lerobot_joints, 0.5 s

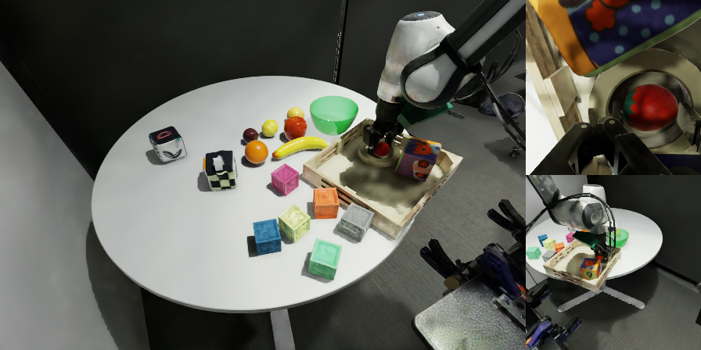R joints -18 38 17 -119 -23 154 18, 571 4 28, 0 0 -100, 1 100 0, 56. Camera 163 535 554, 65 -26 -71, -44 -90 -8
{"j1.pos": -18.2, "j2.pos": 38.1, "j3.pos": 17.0, "j4.pos": -119.2, "j5.pos": -23.1, "j6.pos": 154.0, "j7.pos": 17.6, "grip.pos": 64}

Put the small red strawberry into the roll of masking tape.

{"j1.pos": -19.6, "j2.pos": 30.5, "j3.pos": 20.1, "j4.pos": -122.7, "j5.pos": -20.5, "j6.pos": 149.9, "j7.pos": 16.9, "grip.pos": 90}
